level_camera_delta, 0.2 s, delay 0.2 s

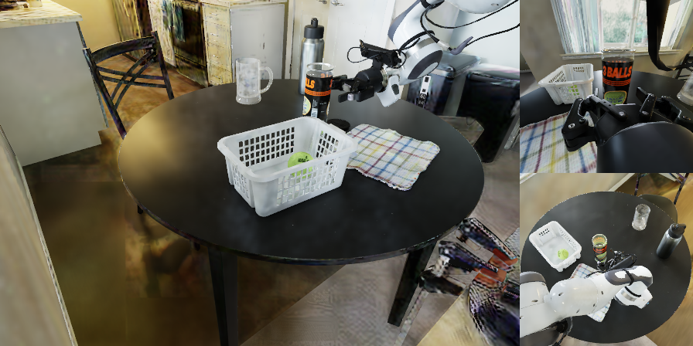R 204 328 896, -91 14 -40, -40 1 92, 88. Camera 461, 0 56 83, 100 0 0

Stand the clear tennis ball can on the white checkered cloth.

R469510488500500502501
